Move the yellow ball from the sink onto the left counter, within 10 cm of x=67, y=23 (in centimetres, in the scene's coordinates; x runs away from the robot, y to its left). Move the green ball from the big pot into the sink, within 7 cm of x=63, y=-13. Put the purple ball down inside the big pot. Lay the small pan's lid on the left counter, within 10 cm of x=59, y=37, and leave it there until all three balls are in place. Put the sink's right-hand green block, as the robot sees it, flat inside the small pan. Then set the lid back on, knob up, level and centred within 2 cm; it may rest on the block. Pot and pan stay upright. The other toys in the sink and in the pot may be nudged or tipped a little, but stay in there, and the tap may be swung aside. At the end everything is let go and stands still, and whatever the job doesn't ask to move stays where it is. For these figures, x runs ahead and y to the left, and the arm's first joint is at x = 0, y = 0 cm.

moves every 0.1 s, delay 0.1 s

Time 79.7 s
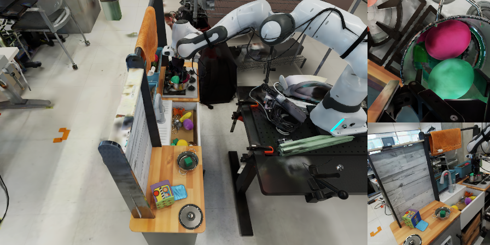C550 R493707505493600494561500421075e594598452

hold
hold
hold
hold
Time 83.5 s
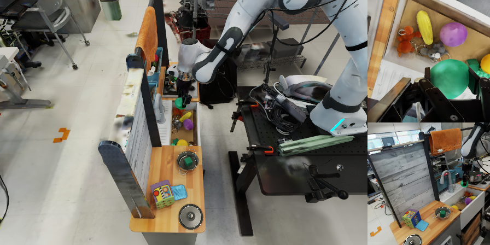C550 R501705452492600495536498407054e592563438

R497525472502504500490
R496531469502504501490
R494529475502503501490
R493535477
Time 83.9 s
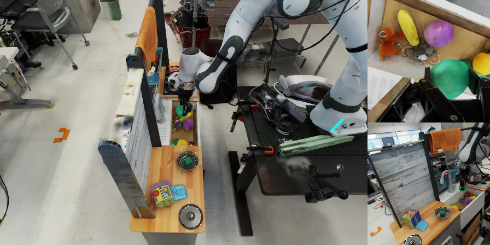C550 R503711442492600496532499405054e589565434

R492540479
R490541481
R488545485
R484546490
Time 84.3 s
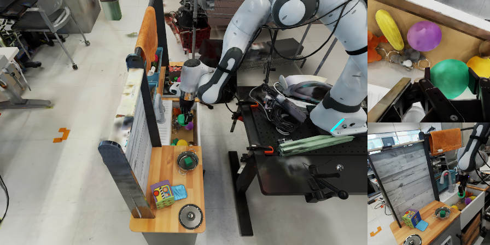C550 R505720436493600496531498405054e586570431

R482538496
R481536500
R481532502
R482526502
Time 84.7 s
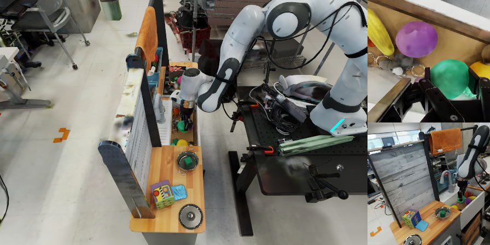C550 R504729434493600496530498405054e583578429

R483525501
R484524501
R484521500
R485520500
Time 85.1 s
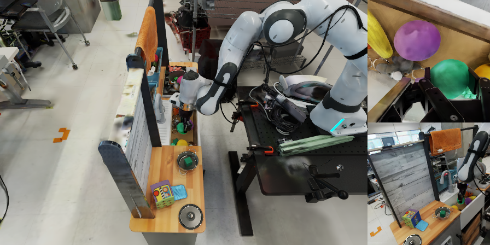C550 R503733434493600496530498405054e583582429

R485520500
R486518501
R486517501
R486517501
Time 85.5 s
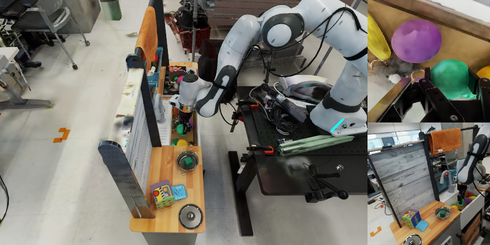C550 R503736434493600496530498405054e582585429

R486517500
R487516500
R487515500
R488513500
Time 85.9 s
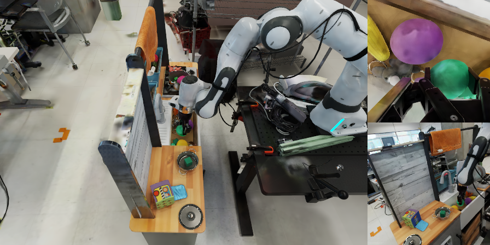C550 R502738434493600496530498405054e582587429

R488511501
R488510501
R488509501
R489508500
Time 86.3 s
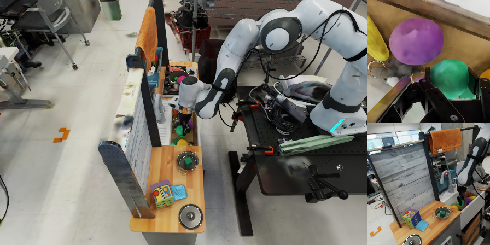C550 R502739434493600496530499405054e582588429

R489505501
R491501503
R494498504
R498498503
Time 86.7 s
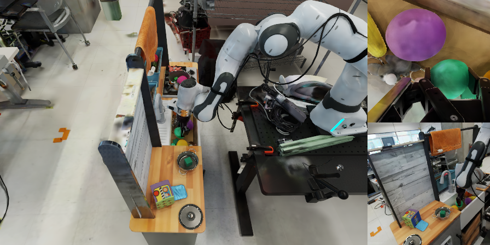C550 R499741434491600497531500405054e581591427

R501498502
R502498500
R503499500
R503499500
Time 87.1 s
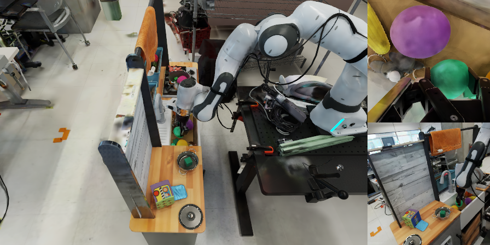C550 R499741434491600498532501405054e581592427

R503499500
R503499500
R502499500
R502498499
R502498499
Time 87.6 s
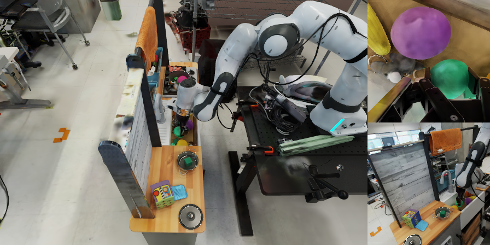C550 R499741435491600498531501405054e581592428

R501498498
R501498498
R501498498
R501498498
R501498498
R501498499
R501498499
R501498500
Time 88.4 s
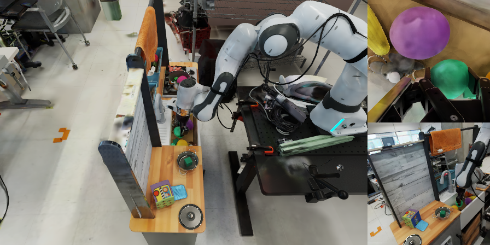C550 R499741434491600498531501405054e581592428

R501498500
R501498500500501500519
R501499500500501500519
R501499500500501500519
R500499500500500500513
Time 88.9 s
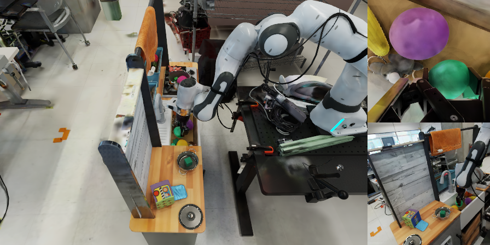C550 R499741434492600498531500405071e581591428

hold
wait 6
R501493501
R501485501
R504470502
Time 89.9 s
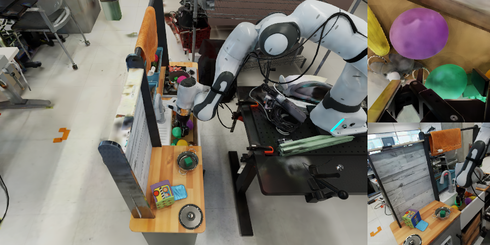C550 R499740434491600498531500405072e582589428

R507457504500500499500
R515460512501500497500
R521469517501500495500
R523480520501500495500
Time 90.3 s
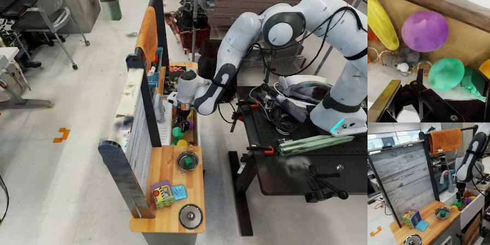C550 R501729437493600498530501405072e583581429

R518490515501500496500
R515496514501499497500
R512499512501498497500
R510499512502497498500
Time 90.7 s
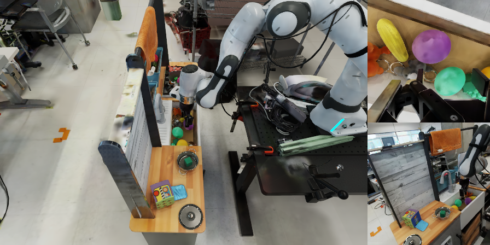C550 R506727441497600498528499404072e584576431

R508499512502497498500
R506498511502497499500
R505498510501497499513
R505497510501497499513
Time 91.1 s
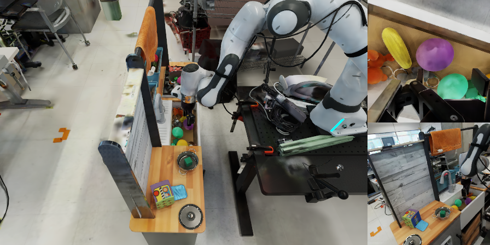C550 R509727444499600499529500404073e585575432

R506497511501498499512
R505497511
R504498508501497499500
R502498506501497499500
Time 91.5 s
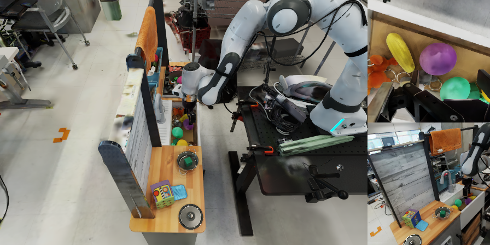C550 R510726446499600499528499404085e585575433

R500498504501497499500
R499498503501497500500
R499499503501497500500
R499499503501497500500
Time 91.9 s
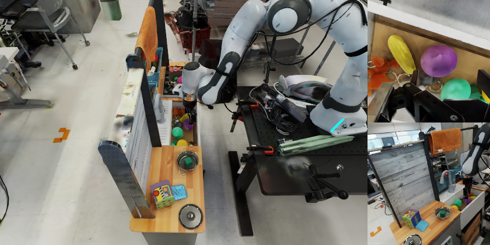C550 R511726446500600499529499404085e586574433

R499499503
R499499503
R499500502
hold
